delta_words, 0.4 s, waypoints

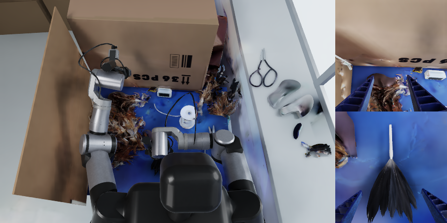R -24 1208 308, 2 99 11, 99 0 -15, 102. L -233 966 684, 1 70 71, 100 0 -1, 59. Camera 1275, 0 90 43, 100 0 0

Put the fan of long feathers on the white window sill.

R left 2 up 1 near 13 tipaway 0 open 1 L right 0 tipaway 0 open 1
